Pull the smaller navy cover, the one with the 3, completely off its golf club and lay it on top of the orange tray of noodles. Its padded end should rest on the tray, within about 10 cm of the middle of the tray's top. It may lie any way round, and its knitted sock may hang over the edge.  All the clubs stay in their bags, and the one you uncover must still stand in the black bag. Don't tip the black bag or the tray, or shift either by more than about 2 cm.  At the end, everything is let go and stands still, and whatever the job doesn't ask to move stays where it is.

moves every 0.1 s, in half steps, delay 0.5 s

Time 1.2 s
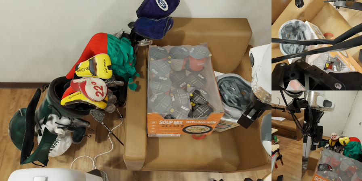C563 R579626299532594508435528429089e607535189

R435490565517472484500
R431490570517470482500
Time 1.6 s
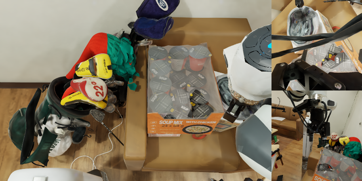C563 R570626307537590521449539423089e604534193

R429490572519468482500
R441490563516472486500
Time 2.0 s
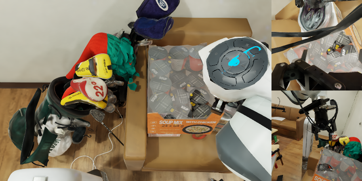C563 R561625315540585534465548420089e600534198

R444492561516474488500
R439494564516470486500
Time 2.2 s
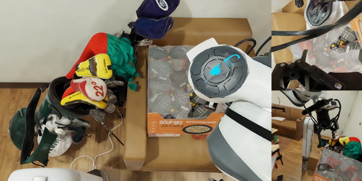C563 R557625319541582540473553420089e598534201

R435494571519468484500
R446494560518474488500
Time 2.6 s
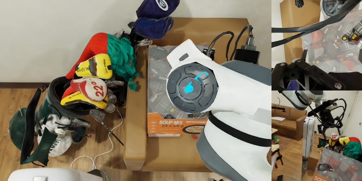C563 R548624327540575553491561421089e594534206

R447498564516472488500
R445502572516472488500
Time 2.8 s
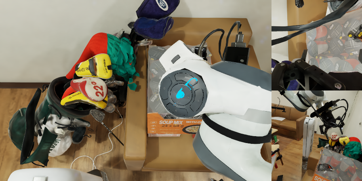C563 R545623331538571559499564423089e592535208

R443504580516470488500
R450504578516472488500
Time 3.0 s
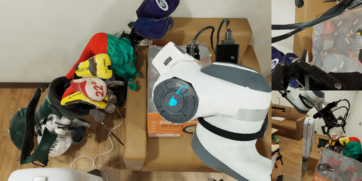C563 R541623335536567565507567426089e591535211

R453514587515474490500
R458520594515474490500
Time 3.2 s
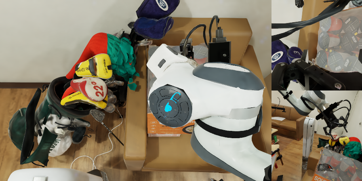C563 R537623339534563570516570430089e589536213

R459522599515474490500
R464528602513476491500
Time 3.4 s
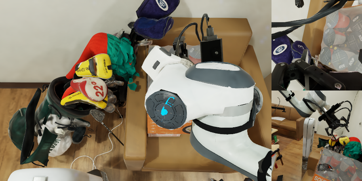C563 R534624343531559575523571434089e587536216

R467530599510480492500
R473530590507484496500
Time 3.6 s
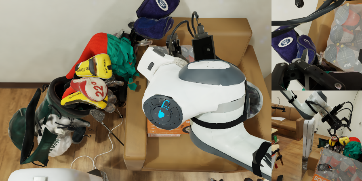C563 R530624348527555579531573439089e585537219

R478522573507488498500
R481518563504490499500
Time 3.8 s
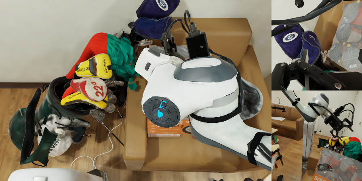C563 R527625353524551583538574444089e583539223

R483514553504492501500
R487512548504492501500
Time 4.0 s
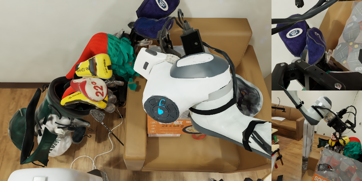C563 R525627359520547586543574449089e581541228

R490510543504492501500
R492508537504494501500
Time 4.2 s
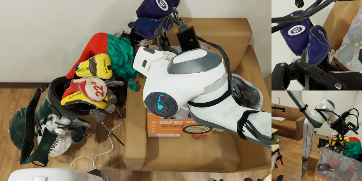C563 R524630365518546587546574452089e579543232

R492508535503494503500
R493506533503494503500
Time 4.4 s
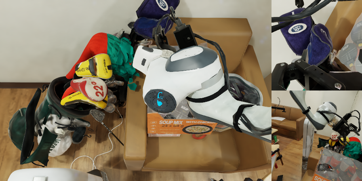C563 R523631368517545588548574453089e578545235

R493506533
R496506530
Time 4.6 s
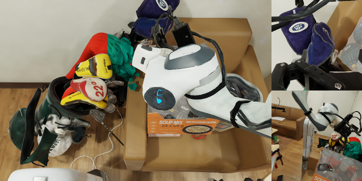C563 R522632371516544588549574454089e577546237

R496504524
R497502518
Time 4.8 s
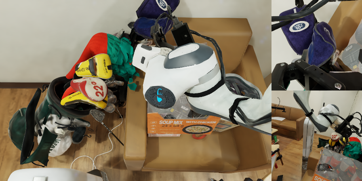C563 R522633372515543589550574455089e577547239

R496498514
R496498514
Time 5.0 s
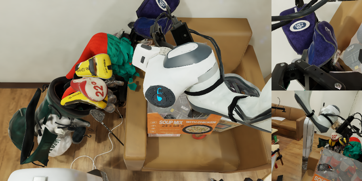C563 R521634374515543589551574456089e576548240

R499496512
R499498512
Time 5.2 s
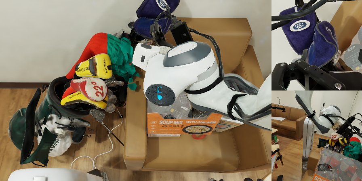C563 R521634375514542589551574457089e576549241

R499498510
R500500508
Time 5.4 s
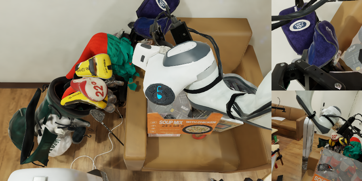C563 R521635375514542589551574457089e576549241

R499500504
hold
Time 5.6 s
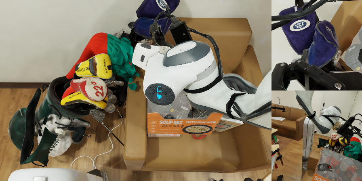C563 R521635376514542589551575457089e576549241

hold
hold
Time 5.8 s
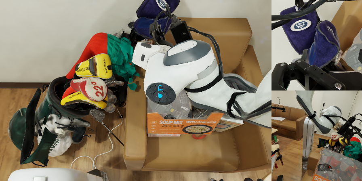C563 R521634376513542590551575457089e576549242

hold
R501510519501502496500
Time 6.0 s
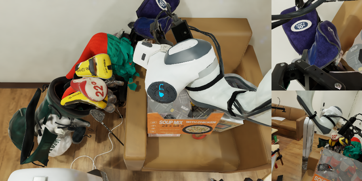C563 R521634377513542590550575457089e576549242

R500520539502504494500
R503532563500504494500
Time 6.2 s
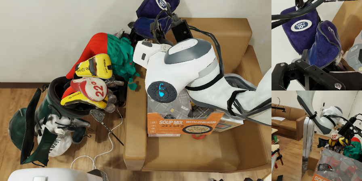C563 R521635377512542590550575458089e576550242

R505540580500504492500
R504534568500504492500
R505532566500502494500
R504526561
R506520555
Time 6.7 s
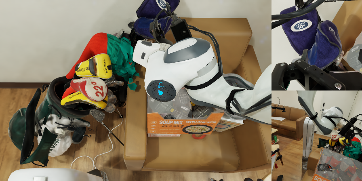C563 R521636379513542590550575457089e575551244

R505518551
R502516544
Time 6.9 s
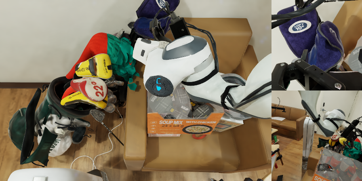C563 R521638384514542590550575457089e574554247

R500514537
R500512531
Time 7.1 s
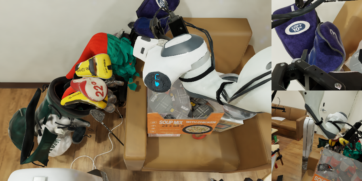C563 R522641388515541590550575457089e573557251

R500508523
R501508521
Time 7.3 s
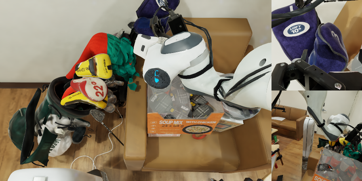C563 R523642392516541590550575457089e572560253

R501508519
R501508521
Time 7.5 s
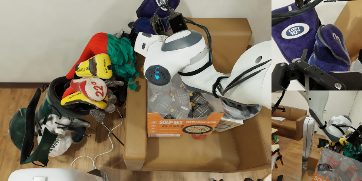C563 R523644395516541590550575457089e572562255

R501508519
R500506515
